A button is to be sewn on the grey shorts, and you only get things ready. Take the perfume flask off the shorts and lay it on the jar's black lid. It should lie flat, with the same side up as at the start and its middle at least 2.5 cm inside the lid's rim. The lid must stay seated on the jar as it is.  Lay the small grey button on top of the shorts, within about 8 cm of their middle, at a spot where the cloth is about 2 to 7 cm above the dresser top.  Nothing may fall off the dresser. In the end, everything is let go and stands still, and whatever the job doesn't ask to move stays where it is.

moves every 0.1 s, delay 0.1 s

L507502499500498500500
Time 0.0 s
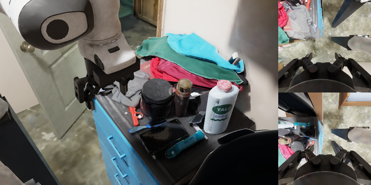C546 R478612348499600499417498444085e381527281 L416612444499600501417500444085e317527377

L513505498501496500500
L526509496501494501500
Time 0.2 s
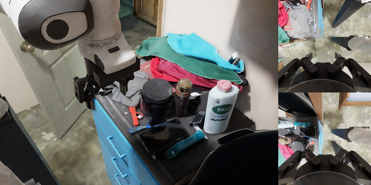C546 R478612348499600499417498444085e381527281 L418612443499600502419501442085e319526378

L533512495501492501500
L525508497501494501500
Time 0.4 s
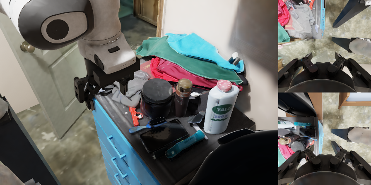C546 R478612348499600499417498444085e381527281 L424615442498600503422500437085e324524380

L523508497501494501492
L526508496502492501492
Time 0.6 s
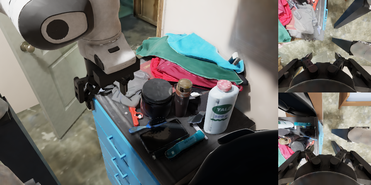C546 R478612348499600499417498444085e381527281 L428616442498600503425501434083e329522383

L536512495502491501494
L537514496502491501500
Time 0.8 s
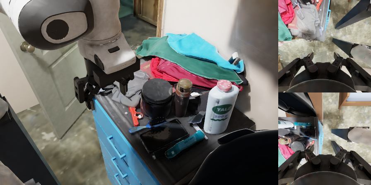C546 R478612348499600499417498444085e381527281 L433618440497600505428501430077e332521384

L534512498502491501500
L534511497502491501500
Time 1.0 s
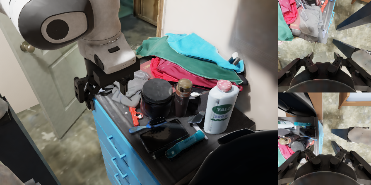C546 R478612348499600499417498444085e381527281 L440621440496600506433502425077e340520388

L522507497501495501500
L521507499501495501493
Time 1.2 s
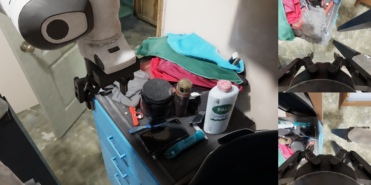C546 R478612348499600499417498444085e381527281 L448623438495600506438502422077e346519391

L525508498502492501493
L537513495502491501494
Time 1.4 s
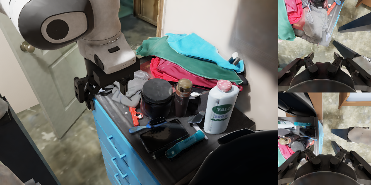C546 R478612348499600499417498444085e381527281 L452624438494600507443503418069e351519394

L525510497501494501500
L520508500501494501500
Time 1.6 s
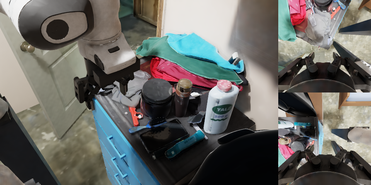C546 R478612348499600499417498444085e381527281 L459627437493599507447503415069e356519397

L524508498502492501500
L536514494502491502500
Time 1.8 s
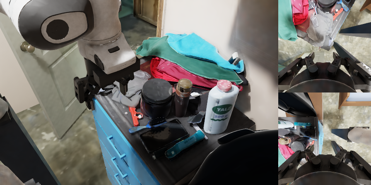C546 R478612348499600499417498444085e381527281 L462628436493599509452504412069e361520400

L523511497501494502500
L519508499501494501485
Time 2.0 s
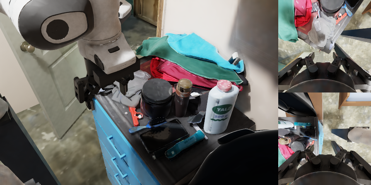C546 R478612348499600499417498444085e381527281 L469632435491599509456504410069e367522403

L523509497502491501485
L534517494503489502488
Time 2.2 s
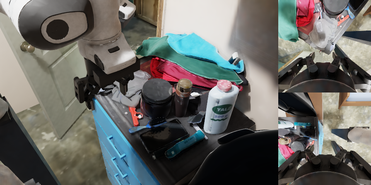C546 R478612348499600499417498444085e381527281 L471632435491599509460505408062e370523405

L523514496501494502500
L520510499501495501500
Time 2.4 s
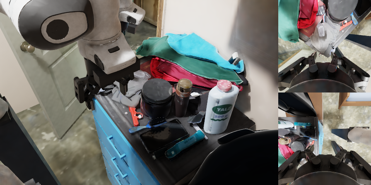C546 R478612348499600499417498444085e381527281 L479637433488599510467505406054e377526409

L522510498501494500500
L532520495502493501500
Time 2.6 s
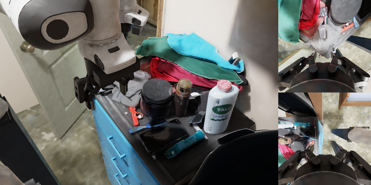C546 R478612348499600499417498444085e381527281 L482638434488599510472506404055e382528411

L521516496501496501500
L517512499501496501500
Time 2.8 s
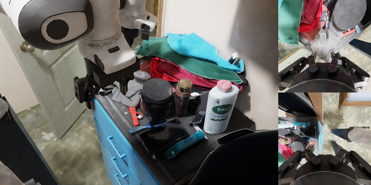C546 R478612348499600499417498444085e381527281 L488644432487599510475507403055e386531413

L517510499501494501500
L521517497501495501500
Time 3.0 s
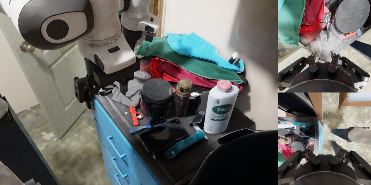C546 R478612348499600499417498444085e381527281 L491644432486599510479507402055e391534414

L519518497501496501500
L509506500
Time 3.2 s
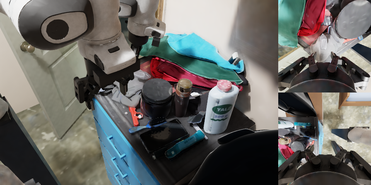C546 R478612348499600499417498444085e381527281 L495649431486598510482508402055e394537415

L507504500501498501500
L507507499
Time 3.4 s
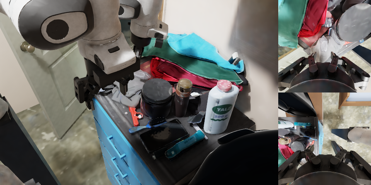C546 R478612348499600499417498444085e381527281 L496649431485598511483508402055e396538415

L509510499501498501500
L507508499
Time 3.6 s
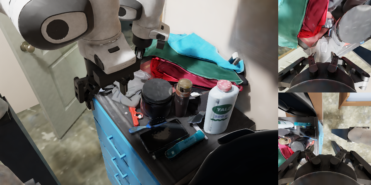C546 R478612348499600499417498444085e381527281 L498651431485598511485508402055e398540415

L505504499501498500500
L505504499
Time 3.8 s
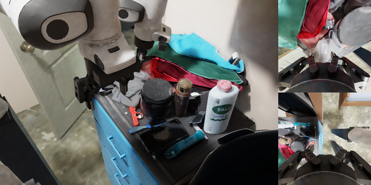C546 R478612348499600499417498444085e381527281 L499652431485598511486509401055e399541416

L506506500500498500500
L506506500
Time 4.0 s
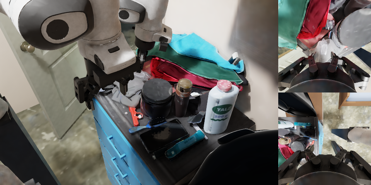C546 R478612348499600499417498444085e381527281 L499653431484598511487509401055e400542416

L503504500
L501501499
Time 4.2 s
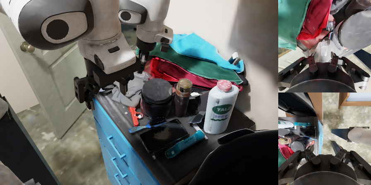C546 R478612348499600499417498444085e381527281 L500653431484598511488509401055e401542416

hold
hold
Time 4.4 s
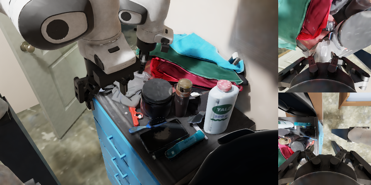C546 R478612348499600499417498444085e381527281 L500654431484598511488509401055e401542416

hold
L500505500501501502492
L500510500501502503492
L501516501501504503494
